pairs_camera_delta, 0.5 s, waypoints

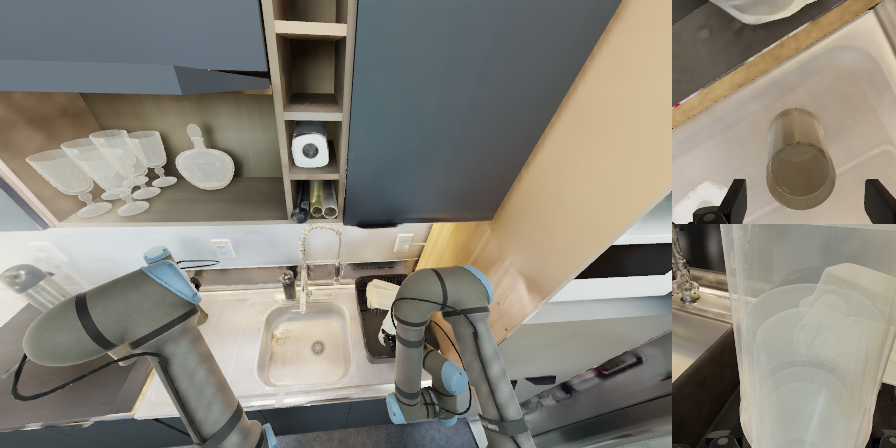R 229 441 925, -42 -10 90, 89 -26 38, 66. L -655 353 976, -2 78 62, 43 -55 71, 78. Camera 1042, 3 -78 -62

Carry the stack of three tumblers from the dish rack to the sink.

R: position x=+1 y=-20 z=-15 grip=-40 | L: position x=+0 y=+0 z=+0 grip=+1
